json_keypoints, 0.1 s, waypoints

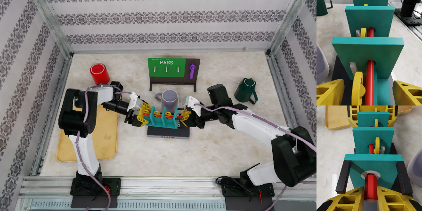R 248 -54 136, 12 83 -54, 98 -19 -8, 12. L 279 98 97, -20 -93 -32, -98 19 7, 52. Camera -185 17 963, 51 3 -86, 1 -100 -3
{"right": {"points": [233.8, -153.6, 201.2, 232.0, -50.5, 137.7, 263.8, -56.6, 135.1]}, "left": {"points": [303.5, 208.8, 135.1, 243.6, 104.8, 99.0, 314.5, 90.8, 94.3]}}

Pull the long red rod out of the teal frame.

{"right": {"points": [226.7, -177.0, 205.8, 231.1, -75.6, 141.1, 250.6, -79.5, 139.4]}, "left": {"points": [304.2, 208.9, 134.8, 251.1, 103.4, 99.0, 307.2, 92.2, 94.7]}}
